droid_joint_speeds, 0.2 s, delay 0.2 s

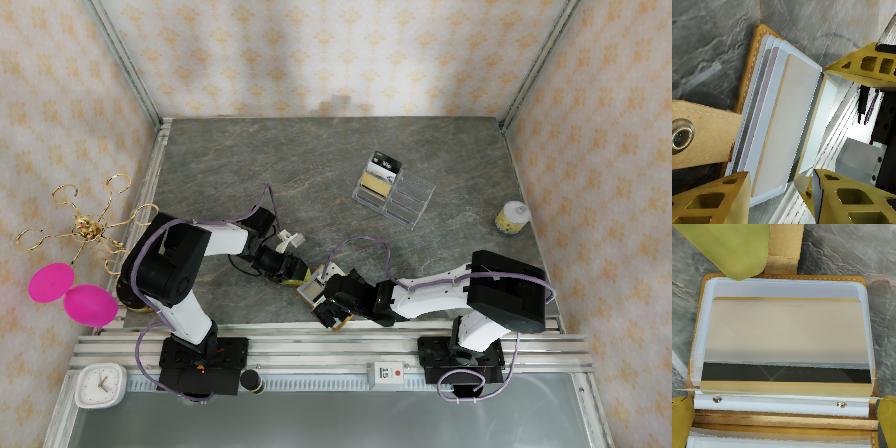R joints 73 89 33 1 16 21, 140 4 16, 41 45 -80, 73 -68 0, 91. L joints -20 97 37 -23 55 -10, 171 71 33, -26 -78 -57, -16 -54 82, 27. Camera -189 15 960, 49 -2 -87, -1 -100 2

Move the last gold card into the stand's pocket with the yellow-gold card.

[-0.02, 0.00, 0.01, -0.01, -0.01, 0.00, 0.02, -0.01, 0.00, 0.00, 0.02, 0.00, -0.02, 0.70]
